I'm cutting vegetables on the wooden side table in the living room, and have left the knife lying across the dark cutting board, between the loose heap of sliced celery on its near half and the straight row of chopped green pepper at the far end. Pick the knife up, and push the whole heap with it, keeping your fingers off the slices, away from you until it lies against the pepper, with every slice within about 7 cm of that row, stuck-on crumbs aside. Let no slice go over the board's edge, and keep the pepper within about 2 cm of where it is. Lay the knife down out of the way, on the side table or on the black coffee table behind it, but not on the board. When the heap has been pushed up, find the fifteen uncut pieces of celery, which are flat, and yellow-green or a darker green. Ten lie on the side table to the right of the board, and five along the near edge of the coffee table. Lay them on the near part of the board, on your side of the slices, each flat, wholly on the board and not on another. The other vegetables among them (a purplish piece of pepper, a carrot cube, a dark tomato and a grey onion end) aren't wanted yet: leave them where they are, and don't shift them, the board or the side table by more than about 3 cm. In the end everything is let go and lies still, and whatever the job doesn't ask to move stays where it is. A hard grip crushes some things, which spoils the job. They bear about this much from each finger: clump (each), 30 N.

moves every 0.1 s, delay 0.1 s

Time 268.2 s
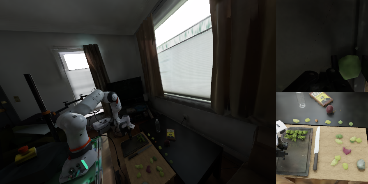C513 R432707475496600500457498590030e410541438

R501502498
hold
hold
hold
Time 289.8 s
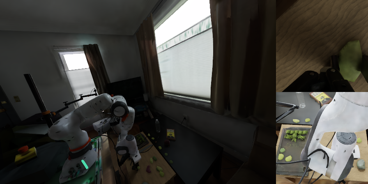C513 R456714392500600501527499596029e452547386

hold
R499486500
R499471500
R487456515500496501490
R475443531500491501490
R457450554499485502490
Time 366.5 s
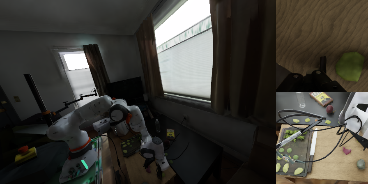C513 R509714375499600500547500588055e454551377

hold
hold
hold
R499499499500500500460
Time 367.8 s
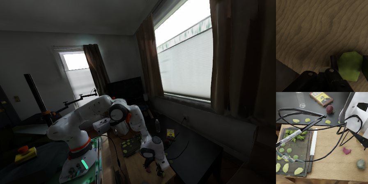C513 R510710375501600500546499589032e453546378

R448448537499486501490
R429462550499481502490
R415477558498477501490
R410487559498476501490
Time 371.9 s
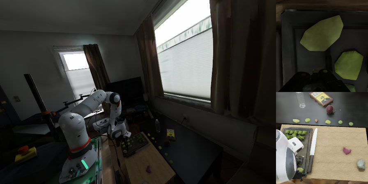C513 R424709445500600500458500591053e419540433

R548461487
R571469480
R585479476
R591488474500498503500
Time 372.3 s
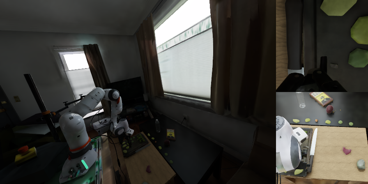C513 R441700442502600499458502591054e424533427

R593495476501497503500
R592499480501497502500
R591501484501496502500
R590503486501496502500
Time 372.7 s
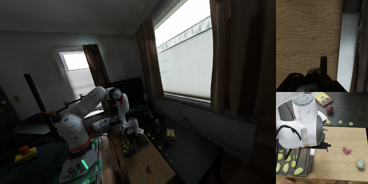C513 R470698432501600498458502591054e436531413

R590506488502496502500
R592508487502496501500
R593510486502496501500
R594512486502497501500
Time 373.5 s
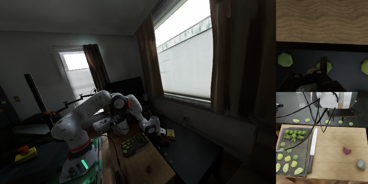C513 R523696418500600497455503589054e449546396

R540559503504497501500
R520565507504497501500
R511564509504498500500
R509551508504498500500
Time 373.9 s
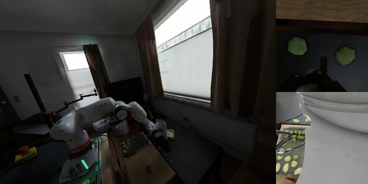C513 R530711417499600497454503589054e450563393

R509537507503499500500
R509522506503499500500
R509512506503499500500
R507506506503499500500
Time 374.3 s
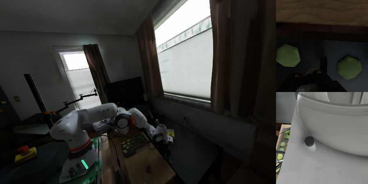C513 R532719417500600497454503589054e449575392

R505504505503499501500
R502504504503499501500
R501505504503499501500
R500505503503499501500
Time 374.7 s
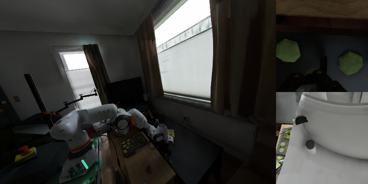C513 R533719418500600498454502589054e448577391

R500504501
R501502500
hold
hold
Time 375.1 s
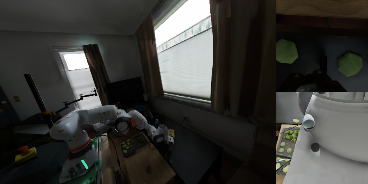C513 R533720418499600500453500588054e448579390

R499499502
R499499501
hold
hold
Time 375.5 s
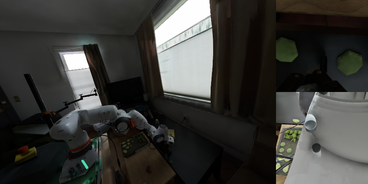C513 R533720418499600500453500588054e448579390

hold
R499499500500500500460
R499499500500500500460
R499499500500500500460
R499499500500500500460
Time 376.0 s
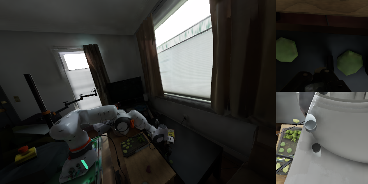C513 R533720418499600500453500588031e448579390

R499499500500500500470
R498499500500500500472
R499486500500500500472
R499472500500500500472
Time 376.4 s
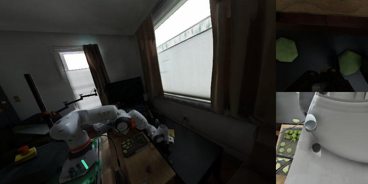C513 R533720419499600500453500588029e448577390

R499446500
R499423499
R480417504
R460418507
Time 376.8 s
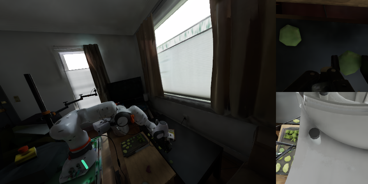C513 R535705420500600500452500588029e450563392

R430443515499502501490
R408466522
R396483526499504500490
R394491526499504499490
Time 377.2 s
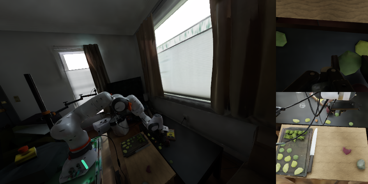C513 R517693429498600501452499588029e447542397

R398491524499504498490
R404488523499504498490
R409486522499504498490
R412485523499504497490
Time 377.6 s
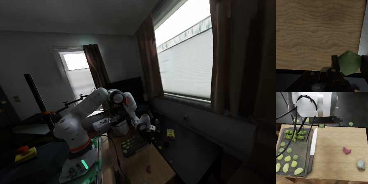C513 R490694438497600500453498588029e441533407

R413485524500505497490
R414486525500505497490
R416490525500504497490
R419494526500504497490
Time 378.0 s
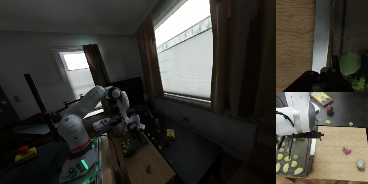C513 R459694449497600499455499589029e429528419

R441512520500504497490
R463528513501504497490
R486538506501503497490
R502545501502503497490
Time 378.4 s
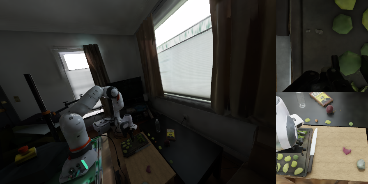C513 R441698454497600498455501590029e421530428

R509541503502503497490
R511535506502503497490
R510523508503503498490
R509513510503503498490
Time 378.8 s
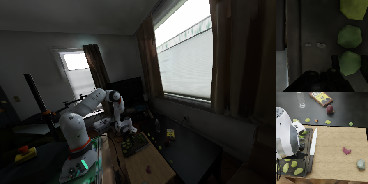C513 R441708452497600497456501590029e422538430

R508507509503502498490
R508503509503502498490
R507503507503502498490
R506503506503502498490
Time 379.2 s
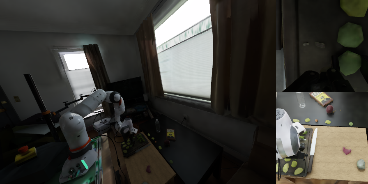C513 R442709453498600498456501590029e422540431

R504503505502502499490
R502503503
R500502503
R499501503
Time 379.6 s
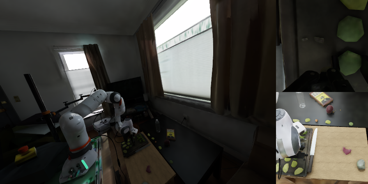C513 R444709454499600499458501591029e422541431

R499500502
hold
hold
hold
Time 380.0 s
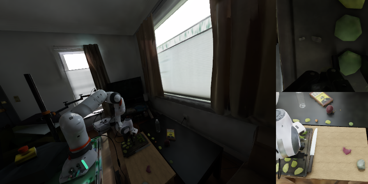C513 R444710455499600500458500591029e423542431

hold
hold
hold
R499499499500500500514
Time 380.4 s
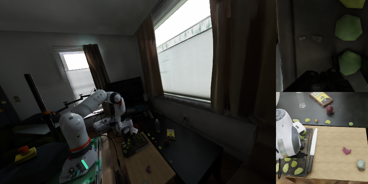C513 R444710455499600500458500591029e423542430

R499499499500500500509
R499487499500501500514
R498475498500501500507
R486466487499513500500
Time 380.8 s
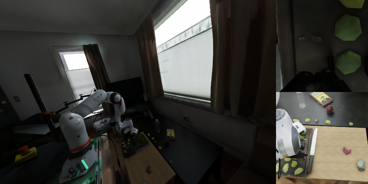C513 R444709455499600500458500591043e423540430

R472460474499525501500
R457466460499537502500
R447474450499544502500
R445482446498547502500
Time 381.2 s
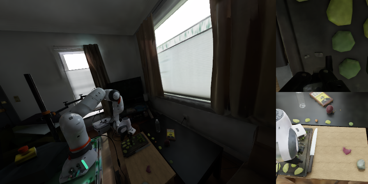C513 R435702449498600501488499599043e423535429

R448487446498547502500
R462498457498536502500
R475508468499526501500
R489515479499515500500
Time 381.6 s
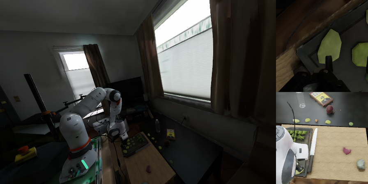C513 R420701437496600502527499596043e426535426

R496518486499509499500
R499514491498505499500
R498509495498502499500
R499505497
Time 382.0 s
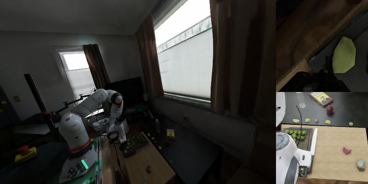C513 R419705435495600502533500594043e429539424

R501503497
R502502496
R502502495
R501502496
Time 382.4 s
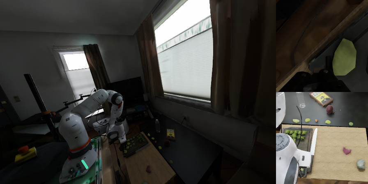C513 R419705435496600502534500594043e429540425

R500501498
R500501499
hold
R502500499
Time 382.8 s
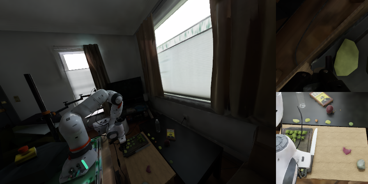C513 R418705435496600501534501594043e428540426

R503500498
R503500498
R502500498
hold
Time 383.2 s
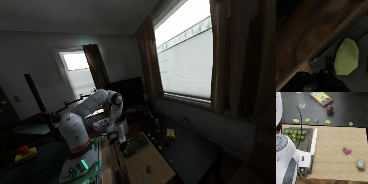C513 R419705434497600500534501594043e428540426

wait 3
R500506501
R500513501
R500516501
R500517501
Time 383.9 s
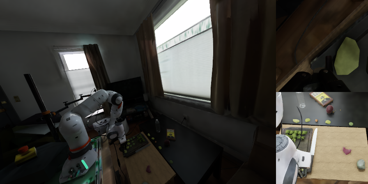C513 R419706434497600500534501594043e428541426

R500513501
R500508502
R500504502
R500502502
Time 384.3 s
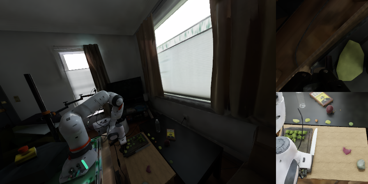C513 R419710434496600500534501594043e428545426

hold
hold
hold
hold
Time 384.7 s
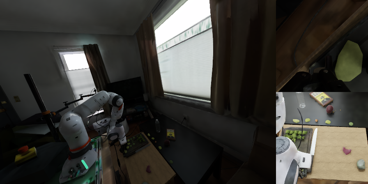C513 R419710434497600500534501594043e428545426

hold
hold
R500501500
R500502500
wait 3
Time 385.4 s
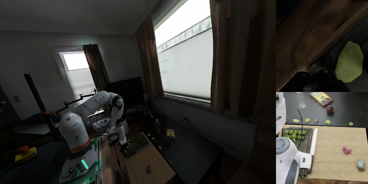C513 R419711434497600500533501594042e428545426

hold
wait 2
R500500500500501500460
R500499500500501500460
R500499499500501501461
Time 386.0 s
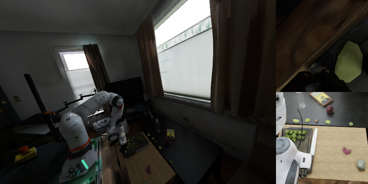C513 R420711435497600501533500594034e428546426

R498499497499501501471
R498495497499503501471
R498490497499504501471
R499490496499510501490
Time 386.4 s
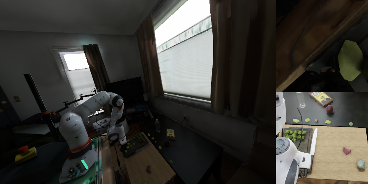C513 R420710435497600501535500594029e428546426

R499490496499515501490
R500490495499522501490
R500491495499527502490
R500491496500527502490
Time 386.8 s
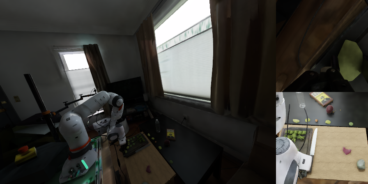C513 R420710434498600500548501588029e429545426

R500492497500526501490
R500496498500520501490e507497492
R498500498500514501490e504501496
R497500499500508501490
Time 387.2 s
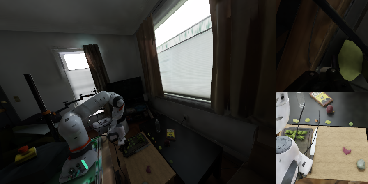C513 R421710433497600501568501573029e431545424

R497500499500504501490
hold
hold
hold
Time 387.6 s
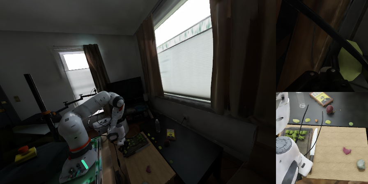C513 R420710433497600501570502571029e431546424

hold
R499499500500500501514
R499499500500500501509
R500485500500500501525
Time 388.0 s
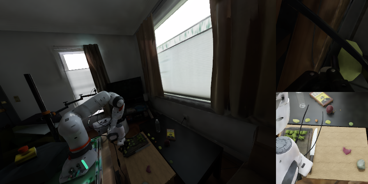C513 R420710433497600501570502571036e431545424

R502472500500500501518
R524464494500493500513
R545459487500486501500
R567467479499479501500
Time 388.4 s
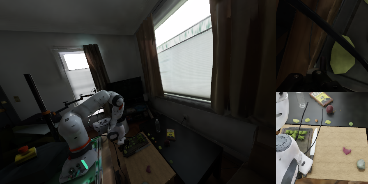C513 R425705433499600501567500574054e432540421

R581476473499474502500
R586484470499472502500
R587491472499471503500
R586495476499470503500
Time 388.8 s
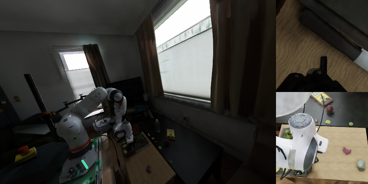C513 R451700424500600500546500589054e436532413

R587497480500470502500
R587498482500470502500
R588499483500470502500
R589501482500470502500
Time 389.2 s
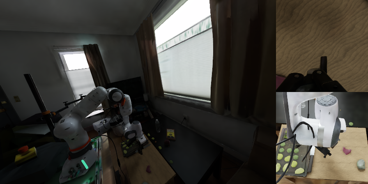C513 R478698415499600499519501598054e443531402

R590504482501470501500
R591507482501470501500
R591509482501470501500
R592509485502470502500
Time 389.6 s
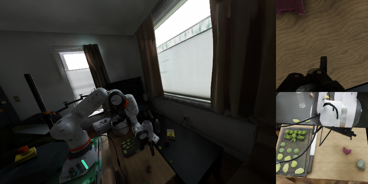C513 R504697406500600498490502599054e448536391

R593509487502470502500
R588518490502472502500
R583527492503474501500
R559543499503481501500
